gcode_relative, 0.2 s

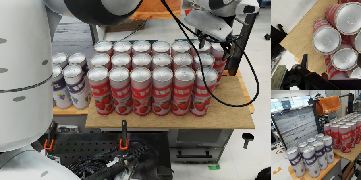R 512 -416 372, 3 -2 -100, 70 72 1, 88. Camera -131 -209 908, 66 6 -75, 5 -100 -4

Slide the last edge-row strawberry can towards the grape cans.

G91 G1 X-16.8 Y12.7 Z21.7 A-0.1 B0.1 C0.0 S88.8
